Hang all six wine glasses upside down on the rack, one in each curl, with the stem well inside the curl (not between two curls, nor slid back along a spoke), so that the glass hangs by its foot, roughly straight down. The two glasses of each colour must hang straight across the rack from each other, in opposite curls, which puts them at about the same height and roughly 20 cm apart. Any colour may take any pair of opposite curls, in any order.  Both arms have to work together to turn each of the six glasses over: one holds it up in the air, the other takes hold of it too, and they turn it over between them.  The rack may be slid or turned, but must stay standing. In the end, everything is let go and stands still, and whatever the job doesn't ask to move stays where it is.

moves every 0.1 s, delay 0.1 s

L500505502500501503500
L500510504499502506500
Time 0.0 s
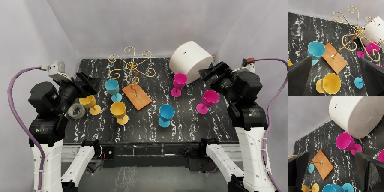C559 R568625352496525597581557489089 L438616342524516596590460484088

L500525509497505511500
L500537514495507516500
L499554521493509520500
L500563526492512523500
L499568529492513524500
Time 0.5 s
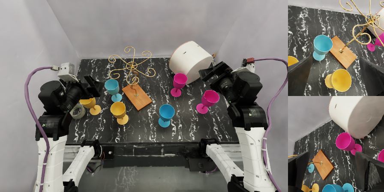C559 R568625352496525597581557489089 L438626344525525594594469483088

L499567531493515524500
L499565532494515522500
L500563533495515521500
L502556531496514517500
L504548530497512514500
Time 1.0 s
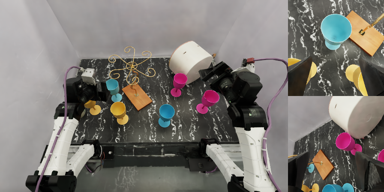C559 R568625352496525597581557489089 L436660356527552581596491473088

L505533522499509509500
L506520515500507506500
L503506509503504503500
L502500507503503502500
L501498504503502501500
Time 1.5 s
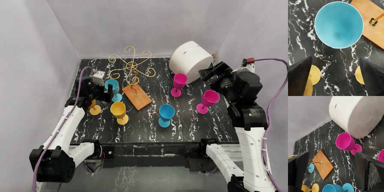C559 R568625352496525597581557489089 L437674362529561574594498466088

L501499503503502501500
L502499502
L502499502
L502499501
L502498501
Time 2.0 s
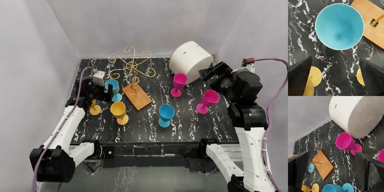C559 R568625352496525597581557489089 L437674363529559575594499465088

hold
hold
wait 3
L503497507501498499500
L505494514503497498500
L510495526504497498500
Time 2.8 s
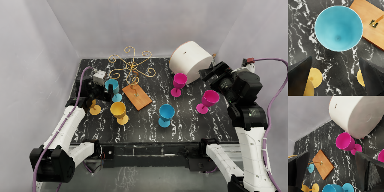C559 R568625352496525597581557489089 L438673363530558576593500463088

L512497535505496498500
L512502538504496498500
L511502539505496499500
L507500537505495499500
L506499535505495499500
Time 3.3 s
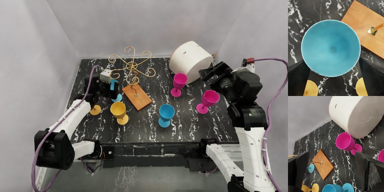C559 R568625352496525597581557489089 L444679370532559574592499462088

L504497530504496499500
L503497524503496499500
L500498515502497499500
L498500507501498500500
L497497505501498500485
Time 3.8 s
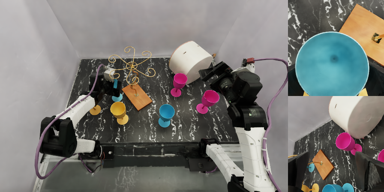C559 R568625352496525597581557489089 L446684377531560574592499462088

L497498504500497500485
L497498504500497500489
L497498504500497500491
L497498504500498500491
L497498504500497500491
L497498504
L497498504
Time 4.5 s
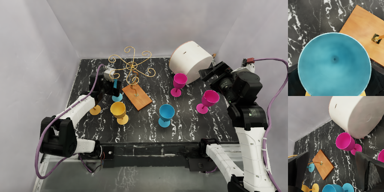C559 R568625352496525597581557489089 L446684377531559574592499462082

L498492502500497499490
L499486501500497497490
L497474496503492490490
L496463491507487483490
L494452482511482476490
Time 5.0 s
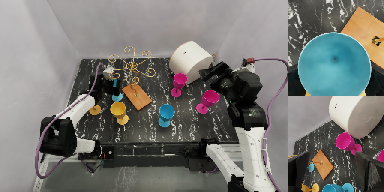C559 R568625352496525597581557489089 L446682377529559575594496467082

L491447474514479471490
L487451469514478468490
L486455469514478467490
L487458470514479466490
L488460469514480465490
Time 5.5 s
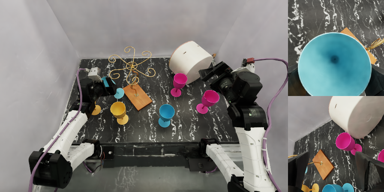C559 R568625352496525597581557489089 L443664367526536590594468485082

L491462467512482464490
L492464466510483463490
R497498499501502503500 L498468462505488465490
R495496499502504507500 L505476458500492466490
R483493495505504514500 L515488457490499474490
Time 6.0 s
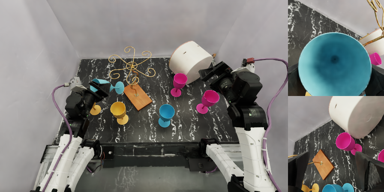C559 R568625352496525597581557489089 L441647355517511598578437493082

R475491491508505521500 L522493457483505481490
R460488484510502529500 L529490458476510491490
R453480479513501536500 L533484457472514498490
R447475476513499542500 L542476464471517502490
R446474477511498546500 L546474472470517504490
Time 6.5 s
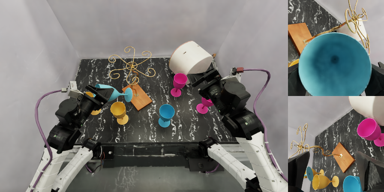C559 R549625345481517597565576499089 L453634336534520592560420495082

R446475476506498550500 L546469486475511504490
R448474474504498553500 L543462493480505502490
R451471470500498557500 L533454502490498501490
R453472468496497560500 L525449509497493501490
R458476470492497560500 L515459509501493501490
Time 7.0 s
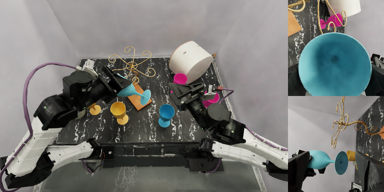C559 R524622331460500592523597511089 L473617332549541577561421503082

R462480471489496560500 L509469506503495501490
R472482481489498557500 L499484502502496501490
R480481489489499555500 L494493499501497501490
R490483502491502549500 L493498499
R496486508494503544500 L494500499
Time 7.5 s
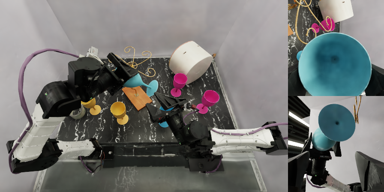C559 R503621319455484588467594500089 L481605336546539579561421503082

R499493509496503530500 L495499499
R501499509498502519500 L496498499
R505499507498502511500 L496498499
R506499505499502507500 L497497499
R504501503499501503500 L498498499
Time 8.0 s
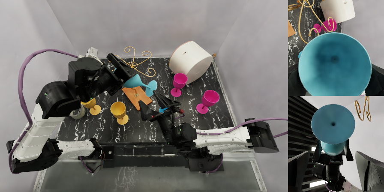C559 R498621322464476590439579497089 L480606336545541580562422505082

R502503502 L498498499
R501504502 L499498498
R501504502 L499498498
R501504502 L499498499
R500503502
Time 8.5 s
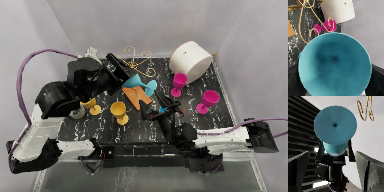C559 R499620322465475590437577497089 L479605336544540580562422505082

R500502501
hold
hold
hold
L498501499501498500490
L495502497502497500490
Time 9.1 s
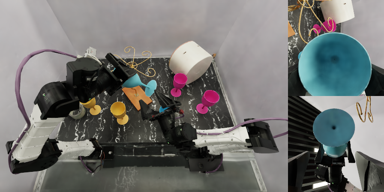C559 R499621323466476591437577497089 L479605335545540580562422504082

L496501495502497500490
L498503495502498500490
R497501501501498500500 L503506500
R494501502502496499500 L507509505499499502490
R493502508502495499500 L508509507498499503490
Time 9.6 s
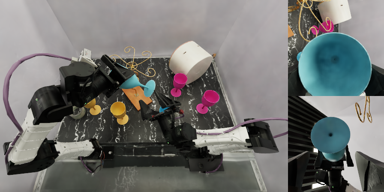C559 R499621323466476591437578497089 L477602332545536582560420502082

R492502511503494499500 L508509507498499502490
R492501513503494500500 L507508506
R493500512503493500500 L504506505
R493500511502493501500 L503505504
R493501511502492500500 L503505504
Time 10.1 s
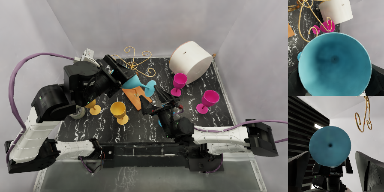C559 R499623330465475590438578498089 L479604333544537582561421503082

R494501511502493500500 L504505503
R495500512502493500500 L504505503
R497500510501495500500 L504504502
R498499508501496500500 L503504502
R499497503501497501500 L502502502
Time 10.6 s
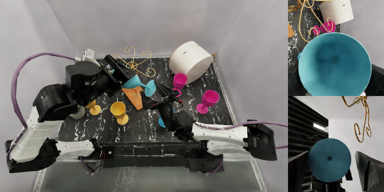C559 R500624336463475590439579497089 L479604334543538582561421504082

R500494500502498503500
R500493498502498503468
R500493498502498503468
R499494498502498503476
R498495497502498502483 L501497499
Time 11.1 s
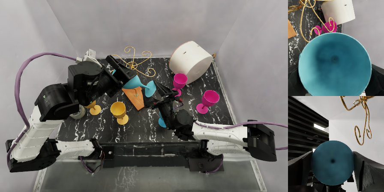C559 R500624337464475590438578496075 L479605334542539582563422505082

R498495497502498502483 L501497499
R498495497502498502483 L501497499
R498495497502498502490 L501498500
R498495497502498502490 L501497500
R497495496502497495490 L501493500502500493490
R496494495502496489490 L502489500502500487490
R498495494502495480490 L503487499503500479490
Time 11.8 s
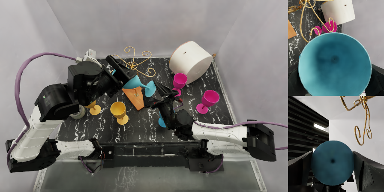C559 R500624337463475590439579497075 L479605334543538582562422504082

R500495493501495473490 L504484498504501473490
R502492493501495469490 L502484497504500469490
R503492493501495467490 L501483497504500467490
R504491493501495467490 L501483498504500466490
R506492493500496467490 L501484499504500466490
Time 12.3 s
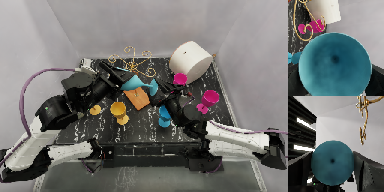C559 R504619337457483588461592498075 L479606333550524583540408503082

R507492492500496468490 L501485498504499466490
R508491492500496468490 L502484497505499466490
R506494494500497467490 L501484497505499466490
R504496494500497467490 L499483498505498466490
R504496494500497467490 L498482498505497465490
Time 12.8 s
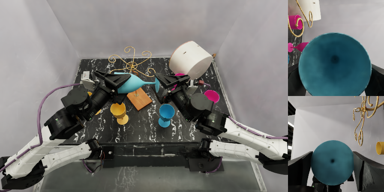C559 R507611336452497588494600501075 L479608332555505584507400501082

R505496495499498467490 L496482498505497465490
R507496494499498467490 L496481498506497464490
R508497493500499467490 L495480497506497463490
R508498493500499468490 L497483498505497464490
R509498494500500468490 L498485499505497465490
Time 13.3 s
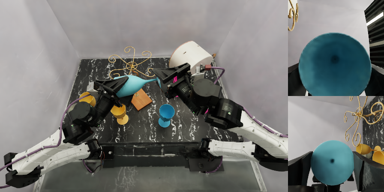C559 R508604335451510587527596504075 L481610330552484584474404498082

R509497494500500468490 L497485498505497465490
R509496494500501468490 L496485498505498464490
R507496493500501471490 L497489497504498468490
R505494493500501474490 L498493498503498471490
R503493493500501483490 L502499499501499480490
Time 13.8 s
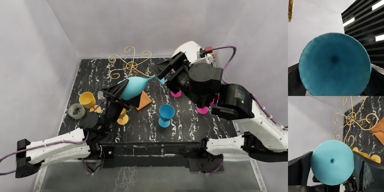C559 R508597334456522587554584507075 L485611330544467584446416495082

R500491494500500490490 L506506500500499489490
R501496496499501496490 L503502500500500494490
R500498497498501500490 L502500500
R500499497498501502490
R500499497498501503490
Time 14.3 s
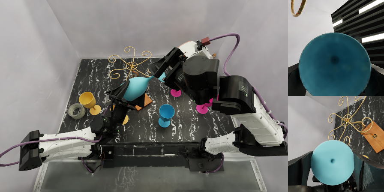C559 R507594334460527587567574508075 L487612330537460584433426494082

R500499497498501503490
R500499497498501503490
R500499497498501503490
R500499497498501503490
R500499497498501503490
R499499498498501503490
R499498499499500503490
R498498499
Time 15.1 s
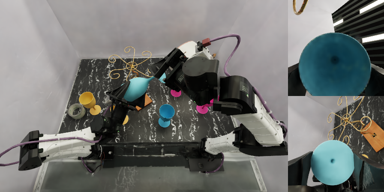C559 R508595333460528587567574507075 L487613329538461584433426496082

R498498500
R498498500
R498498500
R499499500500500501490 L500499500500500500514
R500501500500500500490 L500499500500500500507
L500500500500500500506
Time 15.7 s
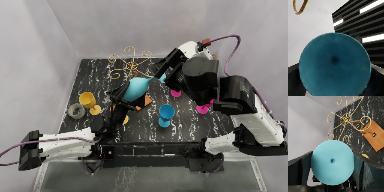C559 R508595333460529587566575506075 L487612329538460584433426495085

R501501501502499496490 L502505500
R503500502503499495490 L499515500499502503500
R504500502504499494490 L495522499498503504500
R504500502504499494490 L485532498498503504500
R505499503505500493490 L477542498498503505500
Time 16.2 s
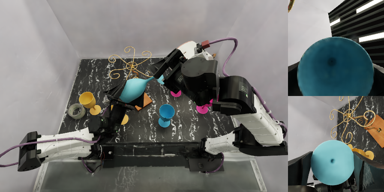C559 R506595332458530586562578504075 L485610329537458583431428494088

R507498504505501493490 L470540497499500502500
R507498504505501494490 L466533496501497499500
R507499504504502494490 L473522491503494497500
R508500503504502494490 L477513486504491495500
R509502503503502494490 L494509474504496498500
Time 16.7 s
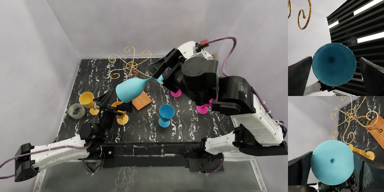C559 R505595332456528585563578506075 L472620327533457584431428490088

R508503503502502495490 L504506464504501500500
R507502503501503496490 L517503461502506505500
R505502500 L525504466500506510500
R504505495498496496490 L542503473496504516500
R504508493497491494490 L555498478493503519500
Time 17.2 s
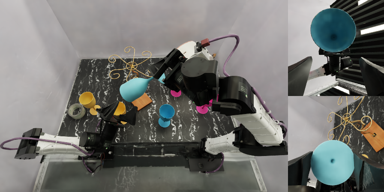C559 R507595333460528587568573507075 L478622314541455579433426493088

R512510491496486489490 L559493483493501517500
R520511491496482485490 L557497487493499517500
R528512498498484481490 L542502492495499513500
R531514505501485477490 L530502494497499509500
R528520518503489472490 L514504497498500506500
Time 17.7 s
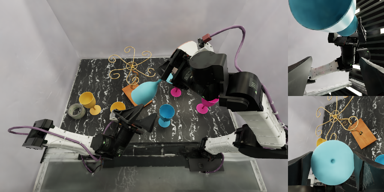C559 R515599335459537583579560511075 L500617306552469580448415501088

R524524530504491468490 L506503498498500503500
R517526543505493466490 L504505498
R510528553505495465490 L503504498
R500527563505497469490 L502503498
R493524570506498475490 L501502498
